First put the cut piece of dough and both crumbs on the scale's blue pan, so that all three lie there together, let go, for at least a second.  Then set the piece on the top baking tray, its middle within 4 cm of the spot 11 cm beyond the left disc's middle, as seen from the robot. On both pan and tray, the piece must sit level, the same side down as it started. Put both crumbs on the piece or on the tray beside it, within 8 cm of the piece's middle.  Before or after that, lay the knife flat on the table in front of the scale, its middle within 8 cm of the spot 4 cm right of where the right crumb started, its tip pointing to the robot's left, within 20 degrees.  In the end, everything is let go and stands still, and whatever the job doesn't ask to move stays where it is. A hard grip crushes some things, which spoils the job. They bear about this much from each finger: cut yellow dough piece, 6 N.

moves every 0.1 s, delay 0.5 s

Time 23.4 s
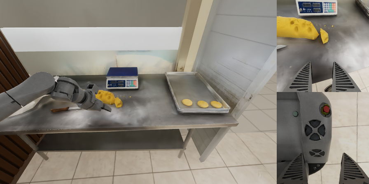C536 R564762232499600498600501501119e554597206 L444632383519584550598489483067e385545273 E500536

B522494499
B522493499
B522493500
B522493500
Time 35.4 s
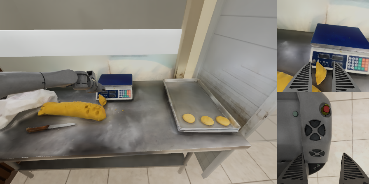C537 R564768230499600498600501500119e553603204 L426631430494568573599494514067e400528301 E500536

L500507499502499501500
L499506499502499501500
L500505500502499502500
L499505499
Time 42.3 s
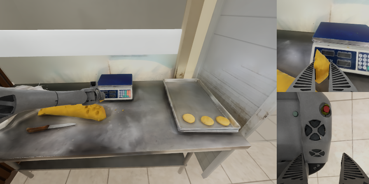C537 R564768230499600498600501500119e553603204 L423644432487562577598499518044e405538304 E500536

L492472490489502495500e504472502
L495469487490502494500e504473500
L499468486490502494500e504475500
L502469486492502494500e504479500
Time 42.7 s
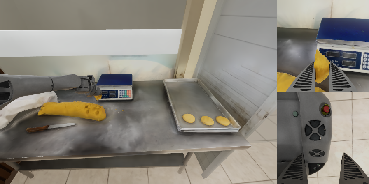C537 R564768230499600498600501500119e553603204 L417640433489572568599502514044e406531306 E500536

L506473486493501493500e503482499
L504478488495501495500e502486499
L503486493497501497500e501491499
L501494498e501496499
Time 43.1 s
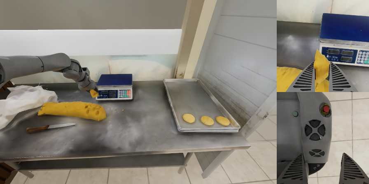C537 R564768230499600498600501500119e553603204 L414630427496583556599497512044e408521306 E500536

hold
hold
hold
hold
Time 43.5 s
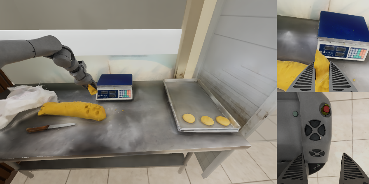C537 R564768230499600498600501500119e553603204 L416621422504588548599490510044e409514306 E500536

B507496499
B511494498
B515492497
B518491497
B520490496
B520490496
B520490496
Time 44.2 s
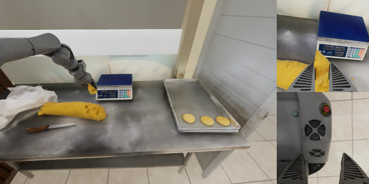C537 R564768230499600498600501500119e553603204 L417620422505588547599489510044e410514307 E500536

B520489497
B520489497
B520489497
B520490497
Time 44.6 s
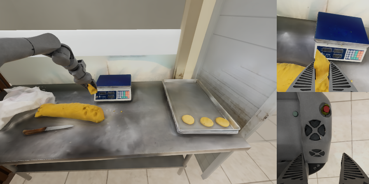C536 R562764231499600498600501499119e551599205 L416616423505588547599489510044e408510308 E500536

B520490496
B520490496
B520490496
B520490496
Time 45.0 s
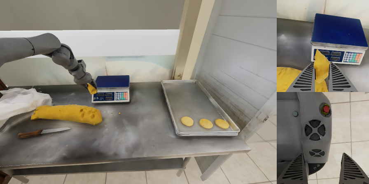C536 R564764232499600498600501500119e554599206 L416616423505588547599489511044e410510307 E500536

B520490497
B520490497
B520489497
B520489497
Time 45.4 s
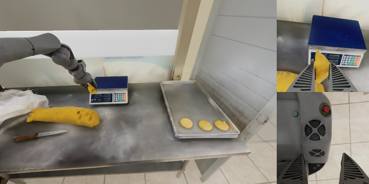C535 R563766230499600498600501500119e553600204 L414618421504588547599489511044e409511305 E500536

B520489496
B520490496
B520490496
B520490497
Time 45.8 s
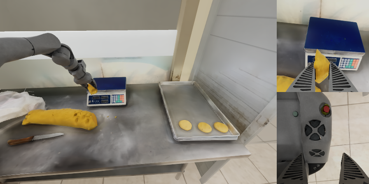C536 R567766228499600498600501500119e557601202 L418618419504588547599489511044e412512303 E500536

B520490497
B521490497
B521490496
B521490496
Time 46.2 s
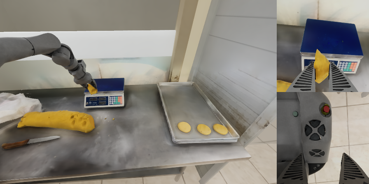C536 R567764231499600498600501501119e556599205 L418617421504588547599489511044e412510305 E500536

B520489496
B520489496
B520489497
B520490497
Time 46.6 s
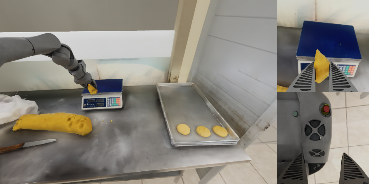C535 R561765232499600498600501500119e551600206 L414617424505588547599489510044e407511308 E500536

B520490497
B520490497
B520490496
B520490496
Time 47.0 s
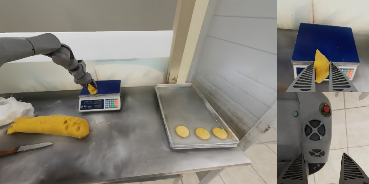C536 R566771231499600498600501501119e555605205 L417623421504588547599489511044e411516306 E500536

B520490496
B520490496
B520490497
B520490497
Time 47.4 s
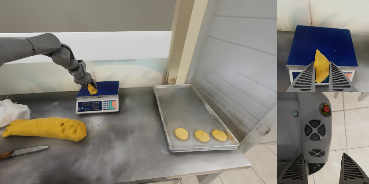C536 R567765233499600498600501500119e556600207 L419617425505588547599489510044e412511309 E500536

B516492498
B511494498
B507496499
B504497499
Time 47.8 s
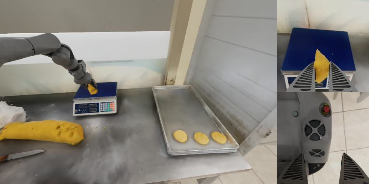C536 R564766233499600498600501500119e554601206 L415618423504588547599489511044e409511307 E500536

hold
hold
hold
hold
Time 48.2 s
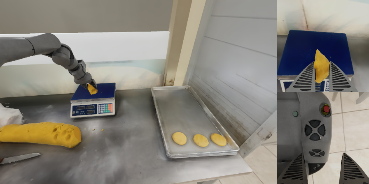C536 R563768236499600498600501500119e552603210 L414620427504588547599489511044e408514311 E500536

L500506500
L501512501
L501516502
L500516503
L500516503
L500516503
L500515502
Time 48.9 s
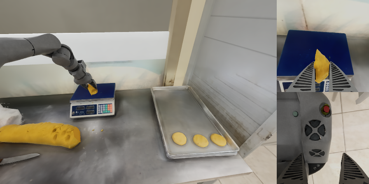C536 R563768236499600498600501501119e552603210 L414621427505588547599489511044e408514311 E500536

L500511501
L499509500
L499506500
L499504500
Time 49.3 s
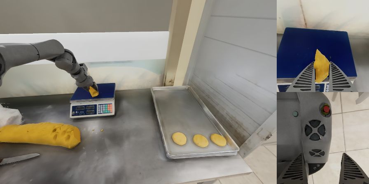C536 R563768236499600498600501501119e552603210 L414627428505588547599489511044e409517313 E500536

L499502501501499500525
L499501501501499500525
L499501500500499500515
hold
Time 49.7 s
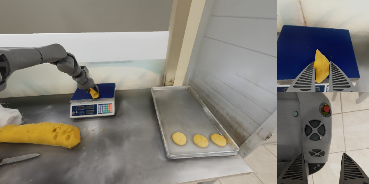C536 R563768236499600498600501501119e552603210 L414631428505588547599489511044e410519313 E500536

hold
hold
hold
L500494499
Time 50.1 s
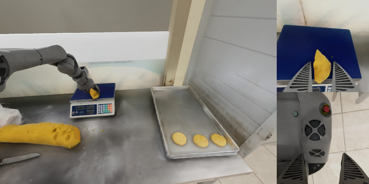C536 R563768236499600498600501501119e552603210 L414631428504588548599489511067e410519313 E500536

L500488500
L500483501
L500481501
L500482501
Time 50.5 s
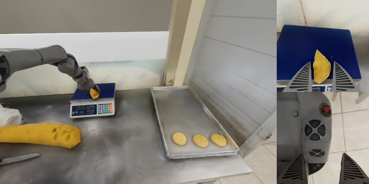C536 R563768236499600498600501501119e552603210 L414631428504588548599489512068e410519313 E500536

L501482501
L501482501
L500482501
L500482501
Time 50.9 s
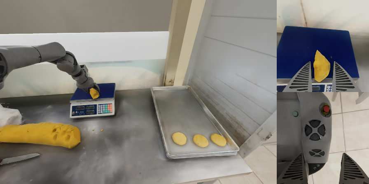C536 R563768236499600498600501501119e552603210 L414628428504588547599489512068e409518313 E500536

L500482501
L500488501
L500493501
L499497501
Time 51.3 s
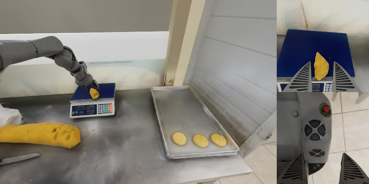C536 R563768236499600498600501501119e552603210 L414622428504588547599489512068e409515312 E500536

L500497501
L501497501
L501497501
L501498500
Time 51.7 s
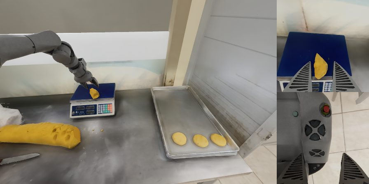C536 R563768236499600498600501501119e552603210 L414618428504588547599489512068e409513311 E500536

hold
hold
hold
hold
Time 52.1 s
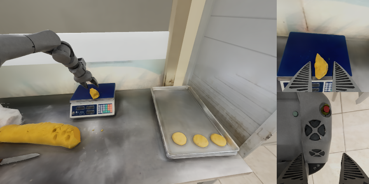C536 R563768236499600498600501501119e552603210 L414617428504588547599489512068e409513311 E500536

L505496492499508505500e499492497
L510491470495524515500e501474493
L502487447490533523500e502460488
L494481453490526520500e502463487
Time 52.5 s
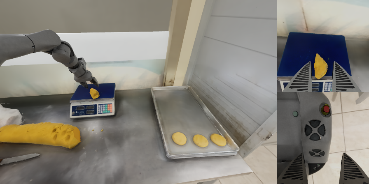C536 R563768236499600498600501501119e552603210 L414617428504588548599489512068e409511311 E500536

L496484480496512510500e501481493
L499494496499504503500
L498500499
L498500499
L498501499
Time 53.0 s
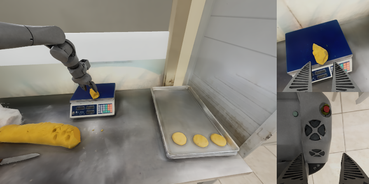C536 R563768236499600498600501501119e552603210 L415616413498593538598510481068e409504309 E500536

L498501499
L498501500
hold
hold
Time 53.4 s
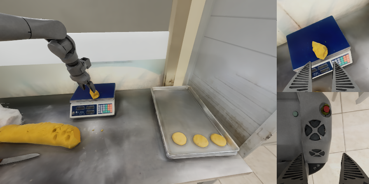C536 R563768236499600498600501501119e552603210 L415613410496593536595514474068e410500307 E500536

hold
hold
L518530481494507501500e504506506
L554595428480522502500e518520519
L548581438483519501500e516518516
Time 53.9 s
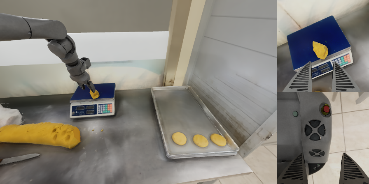C536 R563768236499600498600501501119e552603210 L414613410495593536595515474068e410500308 E500536

L551589408478523501500e521523519
L542581402478523500500e521522517
L529553431485514500500e514516511
L511511487498504499500
L504501501
L503500501
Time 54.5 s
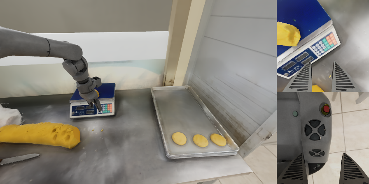C536 R563768236499600498600501501119e552603210 L428640388499599516587509451068e415506313 E500536

L503500502
L503500502
L502500501
hold
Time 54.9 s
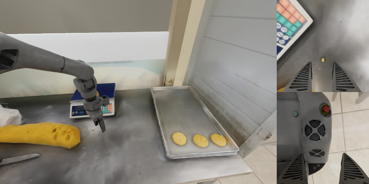C536 R563768236499600498600501501119e552603210 L437657367500600500578500437068e419510316 E500536

hold
hold
hold
L501506501500501500460
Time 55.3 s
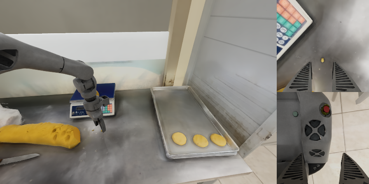C536 R563768236499600498600501501119e552603210 L437657367500600500577500437068e419510316 E500536

L501512501500502500460
L502516500499503500473
L501511499
L499509498
L498510499
L499509499
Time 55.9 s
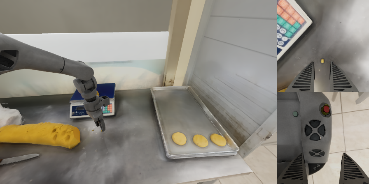C536 R563768236499600498600501501119e552603210 L438658368501600500577500436038e419511316 E500536

L499507498
L499504498
L498503499
L498502499
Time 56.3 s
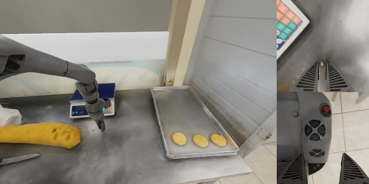C536 R563768236499600498600501501119e552603210 L438663368501600500576499434023e421514318 E500536

L498502499
L499502499500500501485
L499502499500500501485
L500501498500500500495
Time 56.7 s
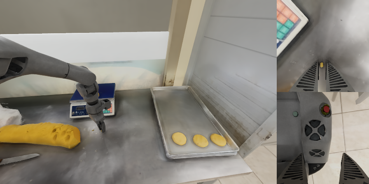C536 R563768236499600498600501501119e552603210 L438664368501600500576499434023e421515318 E500536

L500501498
L500501498
hold
L500498498
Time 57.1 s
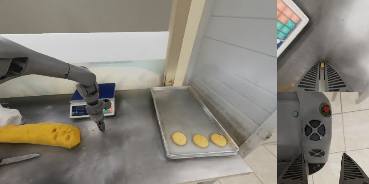C536 R563768236499600498600501501119e552603210 L438664369500600500575500434011e421515318 E500536

L500496498
L499490499
L498485501
L498483501
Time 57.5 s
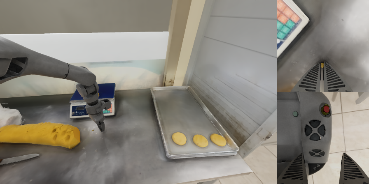C536 R563768236499600498600501501119e552603210 L438664369500600500575500434008e421515318 E500536

L498483501
L498483501
L498486501
L498486501
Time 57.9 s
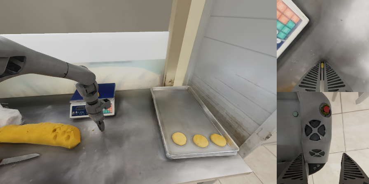C536 R563768236499600498600501501119e552603210 L438662368500600500575500434008e420513318 E500536

L497485500
L497483501
L497483501
L496483502
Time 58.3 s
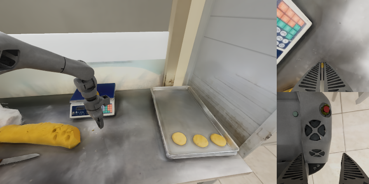C536 R563768236499600498600501501119e552603210 L437657369501600500575500434008e419510316 E500536

L496486502
L497492502
L498496500
L498498500
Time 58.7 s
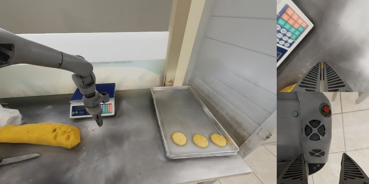C536 R563768236499600498600501501119e552603210 L437651369501600500575499434008e419507315 E500536

L498498500
L498499500
L498499500
L498499500
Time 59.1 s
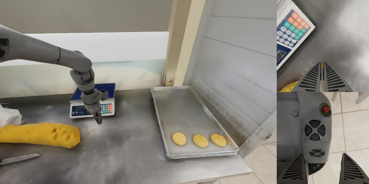C536 R563768236499600498600501501119e552603210 L437648370501600500575499434008e418505314 E500536

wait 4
L502498508501498500500e502501501
L507493528506493498500e505502503
L515487552511487496500e508503505
L518478573515481495500e510506507
L517470582516477494500e512508508
L510467579515474493500e512509508
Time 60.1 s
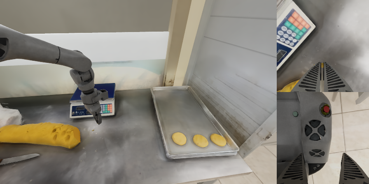C536 R563768236499600498600501501119e552603210 L436647370500600501576500435008e419504314 E500536

L505467570513473492500e512508507
L501471556510475492500e511507506
L499477540507480494500e508506505
L499487523504488496500e505504503
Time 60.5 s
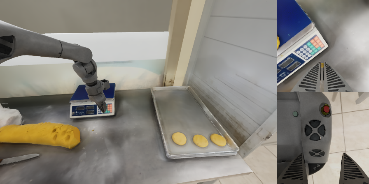C536 R563768236499600498600501501119e552603210 L441639393503598517588506452008e421505316 E500536

L500497509502495498500e502503502
L501501503
L502501501
L502499502
